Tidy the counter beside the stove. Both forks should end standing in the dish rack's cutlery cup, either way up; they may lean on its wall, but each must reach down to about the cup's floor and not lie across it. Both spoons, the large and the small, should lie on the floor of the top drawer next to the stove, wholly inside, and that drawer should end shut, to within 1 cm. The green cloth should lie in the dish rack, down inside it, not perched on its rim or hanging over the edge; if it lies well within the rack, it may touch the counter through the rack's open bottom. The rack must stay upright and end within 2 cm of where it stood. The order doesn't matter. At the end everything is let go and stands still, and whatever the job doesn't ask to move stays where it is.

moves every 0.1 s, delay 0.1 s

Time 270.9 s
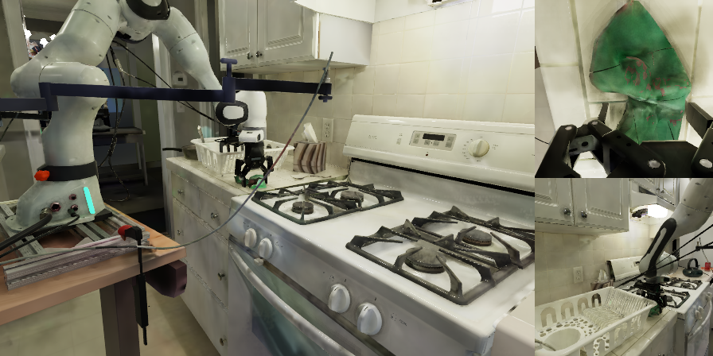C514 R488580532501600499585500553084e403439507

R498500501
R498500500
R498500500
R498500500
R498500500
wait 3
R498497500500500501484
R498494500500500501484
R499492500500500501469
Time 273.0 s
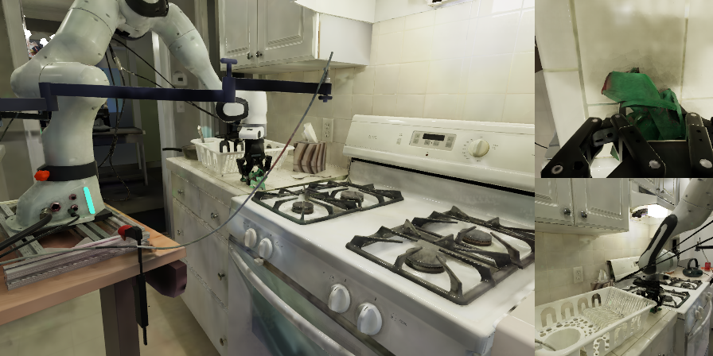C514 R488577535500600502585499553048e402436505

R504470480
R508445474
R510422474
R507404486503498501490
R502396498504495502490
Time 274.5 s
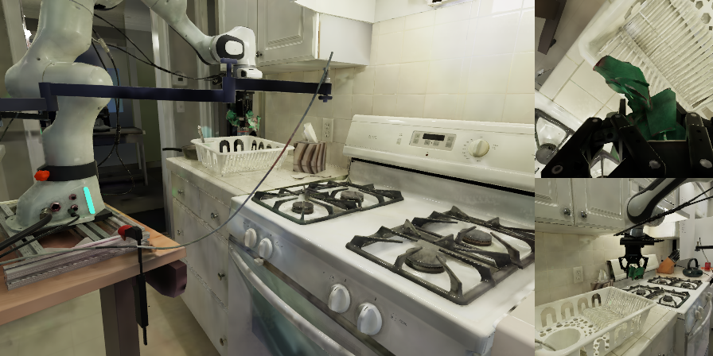C514 R475527571500600501512499599048e391424494

R483519588499453499490
R483525588499454500490
R483532587500455501490
R483536586500456501490
R484544583500458501490
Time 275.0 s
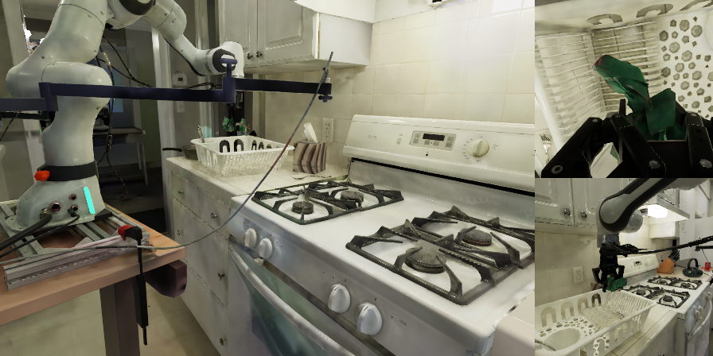C514 R464536597501600499461501592048e392435508

R484550580500460501490
R489560567501466501490
R495568555501472501490
R503565538501482500490
R510560527502490500490
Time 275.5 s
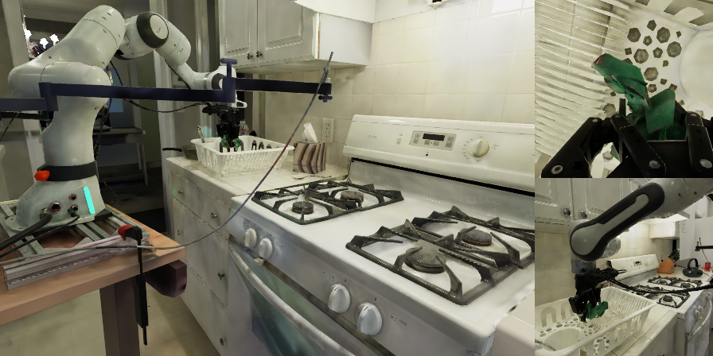C514 R454558618499600497425501567048e395454521

R512536521503495499537
R512515518504497499537
R509499518505497499537
R507494517505498499530
R506494515504498500521
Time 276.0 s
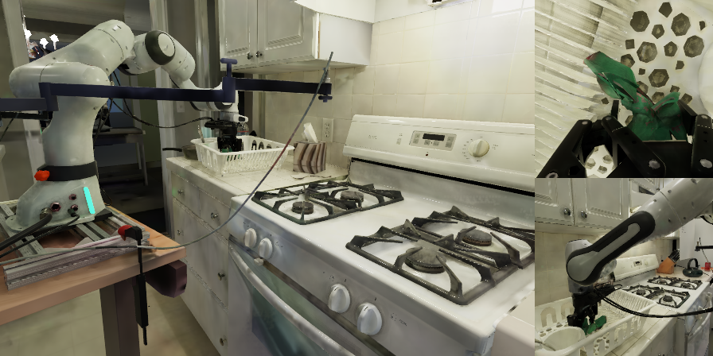C514 R455572621500600496422502563067e398464526

R505495514504498500513
R505497511503498500500
R502500508
R501502505
R500502503
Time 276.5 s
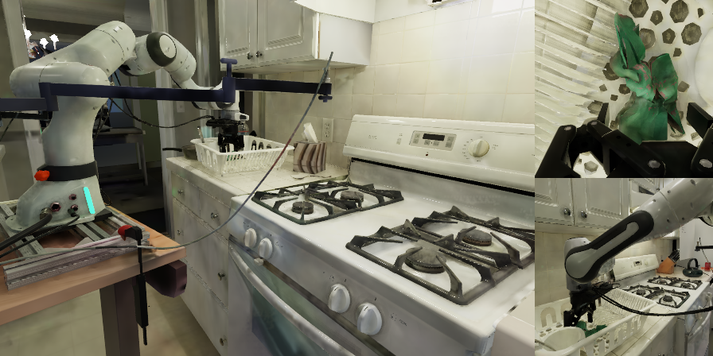C514 R456570624500600499421500561084e399465526

hold
hold
hold
hold
hold
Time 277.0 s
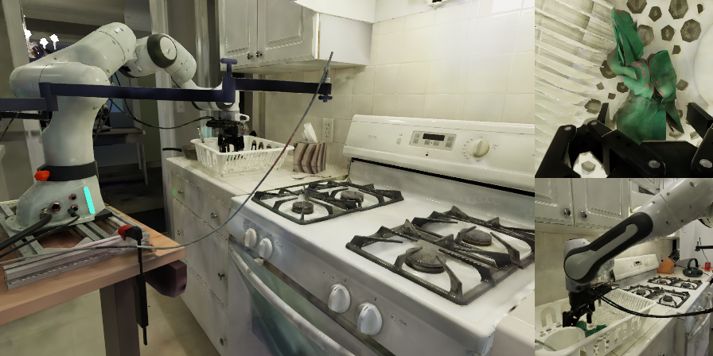C514 R456571625500600500421500561084e399466526

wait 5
R500483498
R500467498
R502449494
R505437489
R517436470498505500494
R528441454498508499494
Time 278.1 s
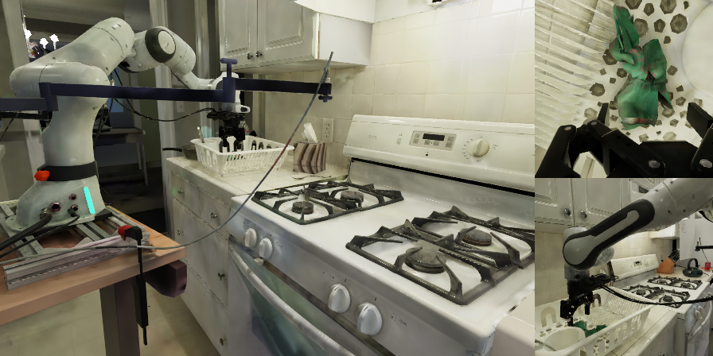C514 R459556626501600503421499562084e399460523

R538453436498512498488
R541464424498515498494
R542473418499516498487
R541479418500518497493
R540486419500518496485
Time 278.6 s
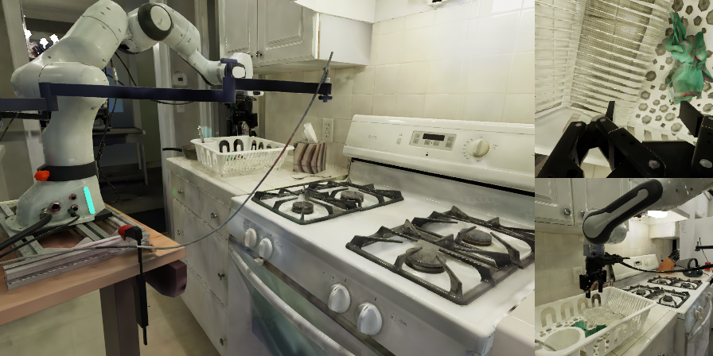C514 R480541605504600504432500573067e402446514

R539490420501519496489
R540496422501520496484
R541500424501520496491
R543505428501520496486
R545510431502520496493
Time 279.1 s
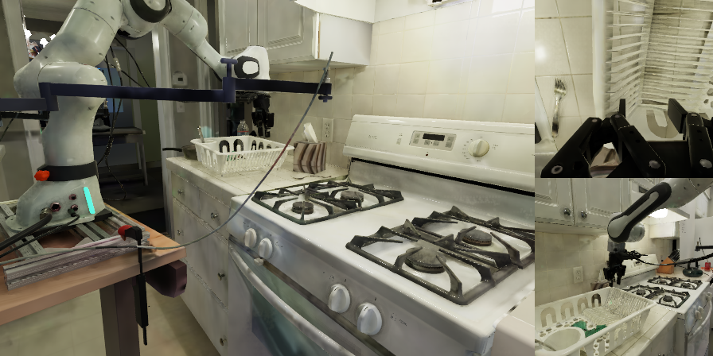C514 R501540579511599505450501587048e406438505

R549517438502519497494
R551522445502518497500
R556532457502516498500
R561541468502513497500
R561553486501509498500
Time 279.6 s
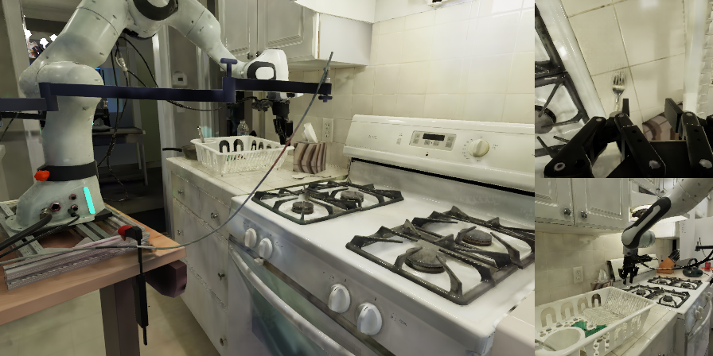C514 R522547557515599505468500595042e414442501

R561562501500504499500
R550563511
R540561516
R527550515
R519539514
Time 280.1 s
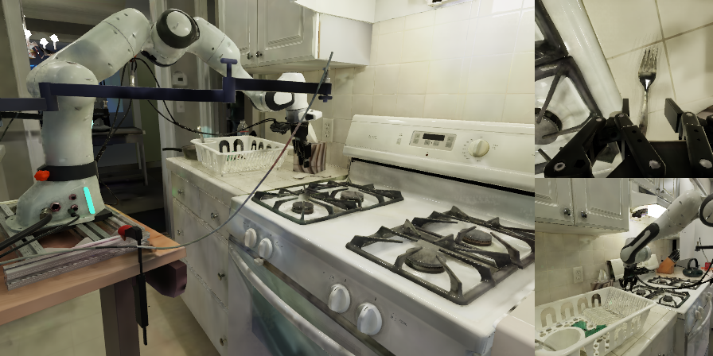C514 R537566556516599504472500596042e426458504

R513527511
R510519509
R507513506
R506509505
R504506504
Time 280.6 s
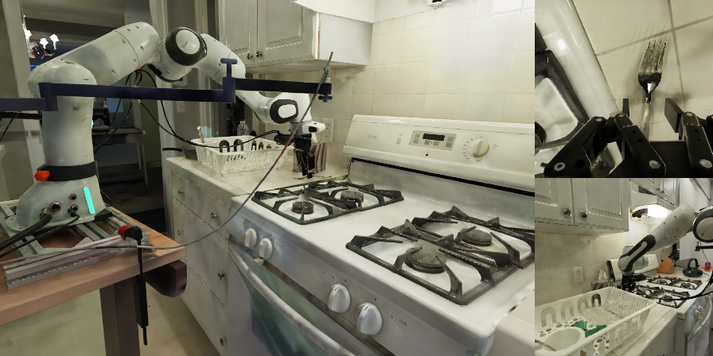C514 R540576558516599504471501596042e430469505

R503504504
R502503503
R502502503
R501502502
R501502502
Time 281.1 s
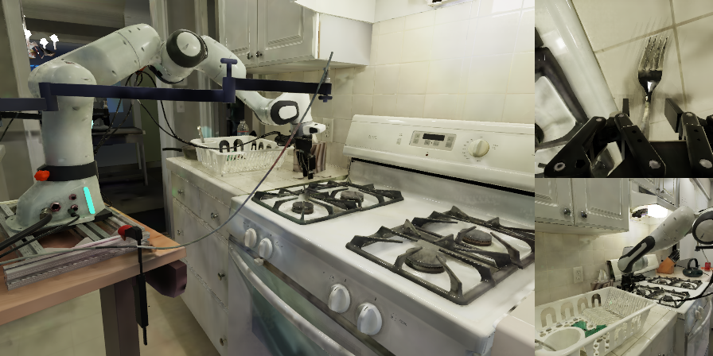C514 R541576559517598505471501596042e431470505

R500503502
R500502501
hold
hold
hold
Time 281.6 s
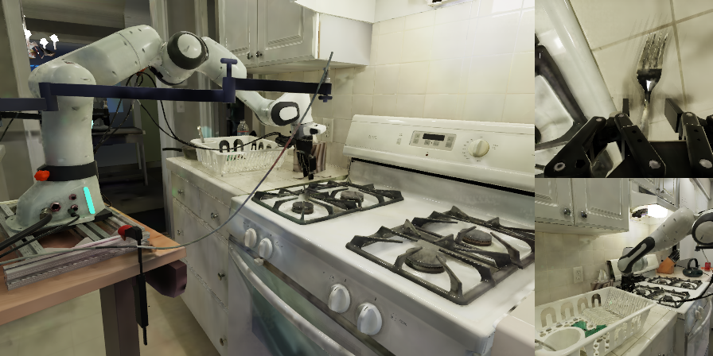C514 R542577559517598505471500596042e431471505

hold
hold
hold
hold
R500500499500501500460
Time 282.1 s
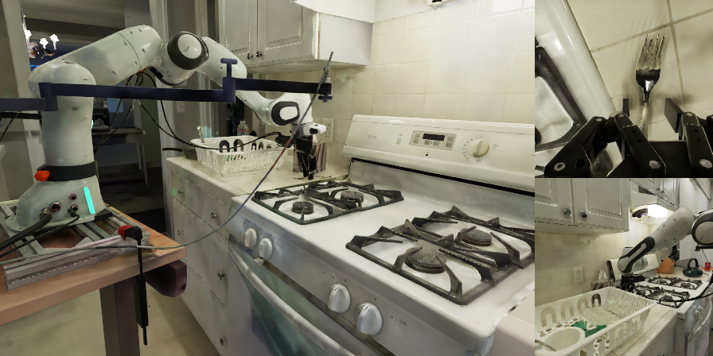C514 R541577559516599505472500596042e431471505

R500499499500500500460
R500499499500500500460
R500499499500500500469
R499499499500500500479
R499500500500500500488
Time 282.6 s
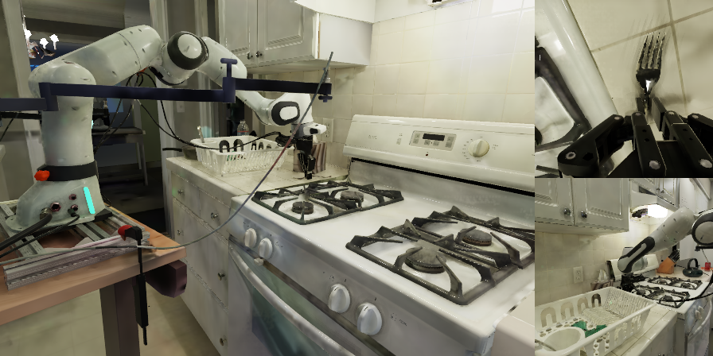C514 R542577559516599505472500596010e431471505

R497488499500500500493
R495477499500500500493
R487454500504500499493
R479434500508500498493
R461421505512501499493
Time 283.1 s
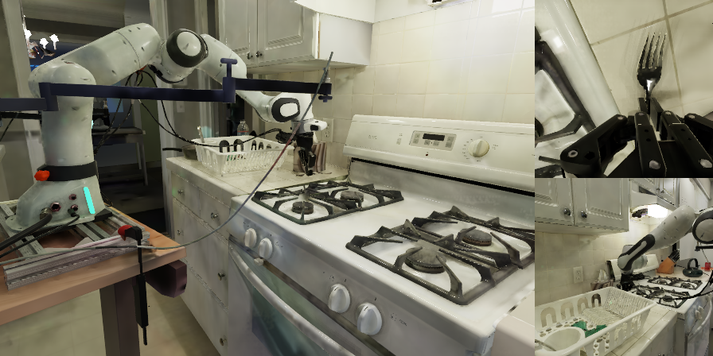C514 R542572560517598507473498596007e430467504

R445416510515502501493
R427424518518504507493
R416433522519506512493
R411445527519509517493
R408453528518511521493
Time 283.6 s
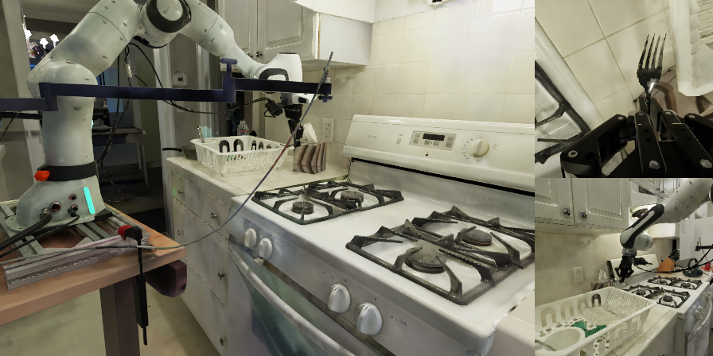C514 R527543569513596526480477595007e420444498

R408461532517512525493
R409465535515512527493
R412470538513512528493
R415473541511513529493
R417477543509513530493
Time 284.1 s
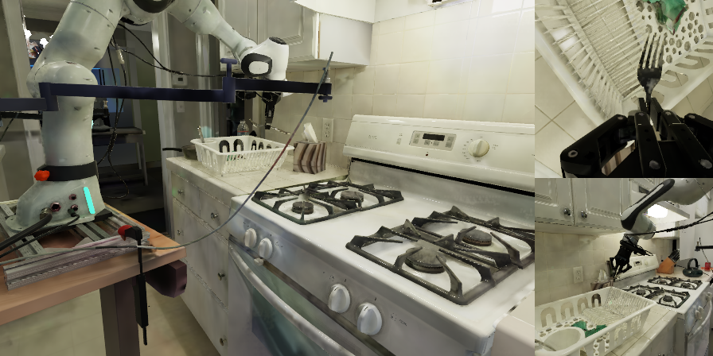C514 R497528586487588545504455589007e412432493

R419480545507513531493
R422483548505514531493
R424486550503514532493
R426489552500515532493
R428492554498515532493
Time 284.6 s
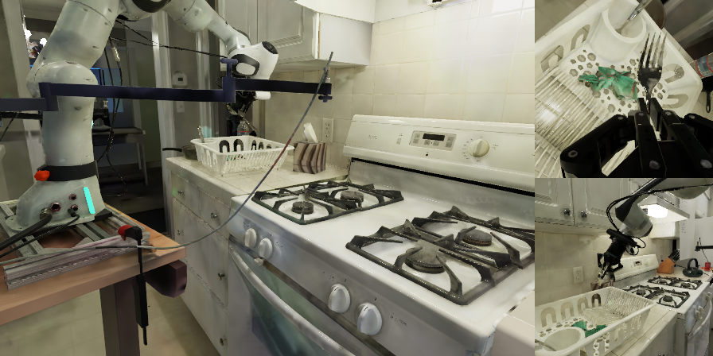C514 R467520606462573557536455582007e408431493

R431499557495516531493
R433503560493516531493
R434509560492516529493
R435513561491516528493
R443516553490515523493
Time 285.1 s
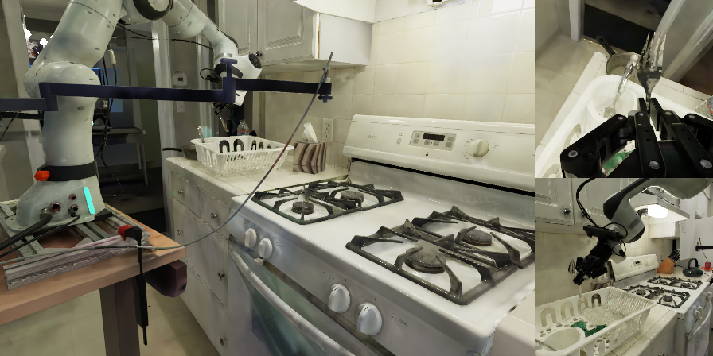C514 R438517627446558561563480575007e406433499

R450517546490514518493
R470514530492511511493
R488511518495508506493
R501508508497506502493
R507506504498505501493
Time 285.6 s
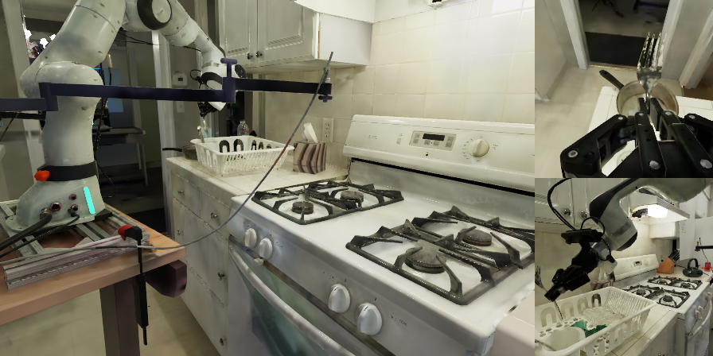C514 R421520640441552562572499569007e403437505

R507507503498505500493
R506507503498504500493
R504507502498503500493
R502505502
R500503502
